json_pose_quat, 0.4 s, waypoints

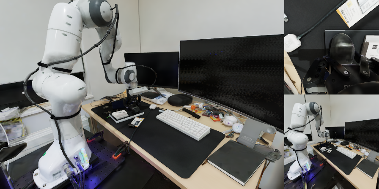R 507 79 36, 1 0 -100, -93 37 0, 73. Camera -225 -551 489, 76 56 -33, 58 -81 -4
{"arm": {"position": [0.507, 0.079, 0.036], "rotation": [0.003, -0.562, 0.827, -0.001], "gripper": 0.073}}

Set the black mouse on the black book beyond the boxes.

{"arm": {"gripper": 0.088}}
